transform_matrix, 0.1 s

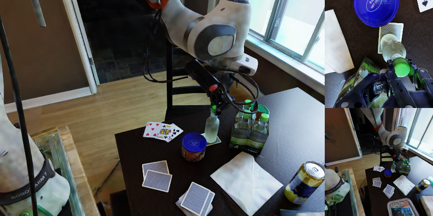R 576 -36 154, -1 0 -100, 19 98 0, 25. Camera 149 -400 623, 38 66 -65, 85 -53 -3
matrix: -0.983 0.185 -0.005 0.576 0.185 0.983 -0.002 -0.036 0.005 -0.003 -1.000 0.154; gripper: 0.025

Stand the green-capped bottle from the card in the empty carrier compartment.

matrix: -0.981 0.192 -0.005 0.576 0.192 0.981 -0.002 -0.036 0.005 -0.003 -1.000 0.196; gripper: 0.009
